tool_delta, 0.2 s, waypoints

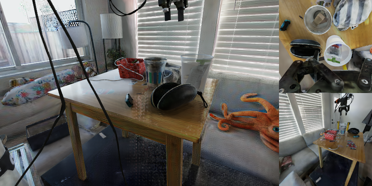R 129 -34 609, 9 99 -11, 73 1 68, 77. Camera 230, -1 38 92, 100 2 0

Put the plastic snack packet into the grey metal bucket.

done
